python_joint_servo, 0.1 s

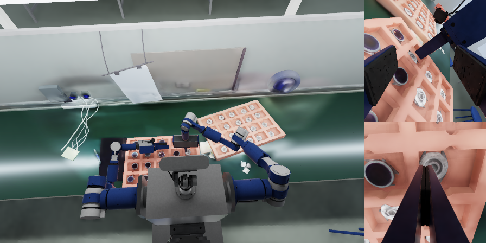R joints -35 103 30 -65 41 104 65, 360 -25 70, 0 -1 -100, -7 -100 1, 0. L joints -89 -89 97 -110 -73 83 19, 372 102 133, 9 -97 -24, -63 -24 74, 60. Camera -169 10 1285, 53 -2 -85, -6 -100 -2
right.servo_j([-0.618, 1.789, 0.529, -1.140, 0.707, 1.819, 1.140])
right.gripper.move(0.000)
left.servo_j([-1.556, -1.554, 1.685, -1.917, -1.280, 1.450, 0.326])
left.gripper.move(0.060)

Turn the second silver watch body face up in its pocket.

right.servo_j([-0.601, 1.841, 0.495, -1.083, 0.668, 1.833, 1.132])
left.servo_j([-1.575, -1.550, 1.652, -1.844, -1.370, 1.468, 0.414])
